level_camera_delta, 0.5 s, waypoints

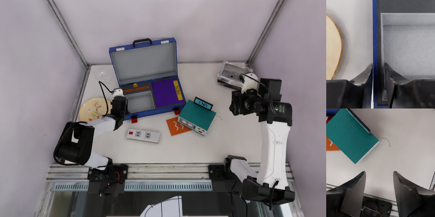R 299 677 400, -19 71 67, 96 1 26, 43. L -263 911 533, -16 57 80, 98 0 20, 16. Camera 962, -2 86 50, 100 3 0

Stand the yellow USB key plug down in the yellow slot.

R500500500500500500501 L497497493500497501484
